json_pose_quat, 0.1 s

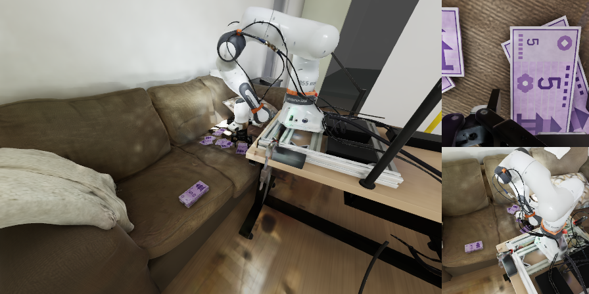R 274 -28 176, -6 -8 -100, -96 -27 8, 87. Camera -76 812 779, 44 -70 -56, -85 -53 0
{"arm": {"position": [0.274, -0.028, 0.176], "rotation": [0.048, 0.796, -0.604, 0.000], "gripper": 0.087}}

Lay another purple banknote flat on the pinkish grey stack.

{"arm": {"position": [0.273, -0.029, 0.178], "gripper": 0.068}}
